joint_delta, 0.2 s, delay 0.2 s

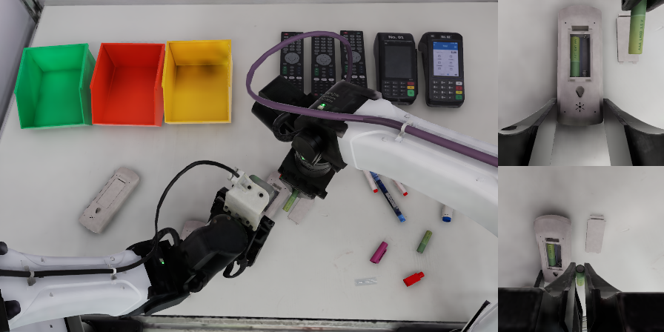R joints 46 104 78 -57 11 77, 249 -53 80, 24 -5 -97, -52 -85 -8, 9. L joints -63 89 24 27 -23 -16, 203 32 21, 68 -47 -56, -57 -82 -1, 49. Camera 1 3 703, 42 4 -91, 2 -100 -4

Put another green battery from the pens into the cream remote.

R517587589479527550493 L500500500500500500481
